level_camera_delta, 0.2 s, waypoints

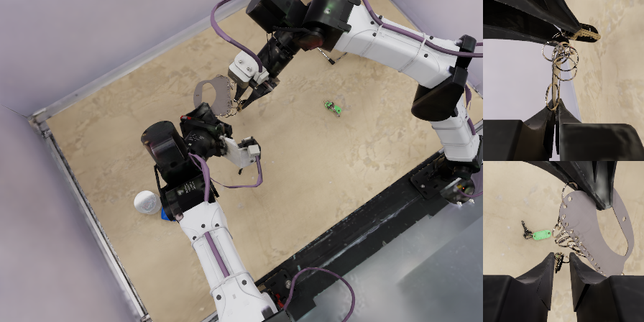R -1 606 287, -63 55 -55, -73 -16 67, 18. L -73 594 266, 38 39 84, 5 89 -44, 2. Camera 809, 0 97 24, 100 0 0

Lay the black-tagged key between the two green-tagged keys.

R501499499500500500488 L498502501499499500498
